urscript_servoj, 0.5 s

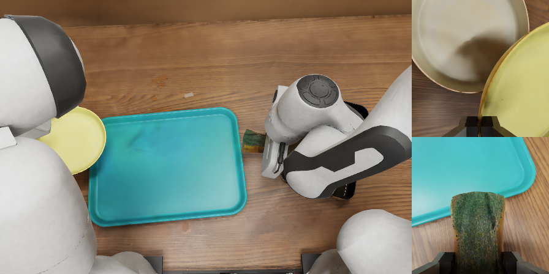R joints -50 15 60 -164 -39 173 15, 320 -96 97, 3 16 -99, 98 -22 -1, 40. L joints -17 24 54 -141 -38 127 103, 315 490 106, -14 -35 -93, 22 -92 31, 2. Camera 29 37 905, 36 2 -93, -1 -100 -3
servoj([-0.8801, 0.2661, 1.0504, -2.8634, -0.6870, 3.0233, 0.2698]) # right
rq_move(123) # right
servoj([-0.2952, 0.4123, 0.9474, -2.4593, -0.6671, 2.2192, 1.7981]) # left
rq_move(247) # left

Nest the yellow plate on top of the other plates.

servoj([-1.4074, 0.2454, 1.1174, -2.9073, -0.6707, 3.0283, 0.1105]) # right
rq_move(255) # right
servoj([0.0235, 0.7316, 0.7621, -2.0015, -0.7443, 1.9778, 1.8973]) # left
rq_move(255) # left
